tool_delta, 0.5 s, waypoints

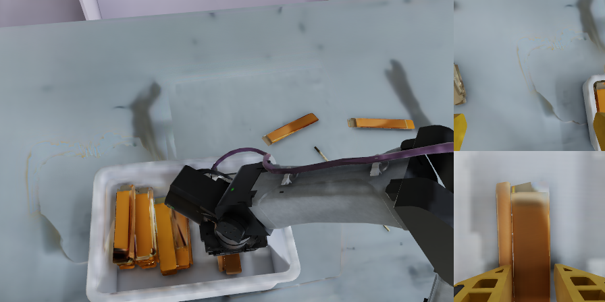R 13 683 320, -3 95 32, 99 -1 14, 27. L -357 398 381, 0 88 47, 100 0 0, 93. Camera 703, 1 80 60, 100 -1 0

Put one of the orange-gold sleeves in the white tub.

R512501499500506502473 L500500500
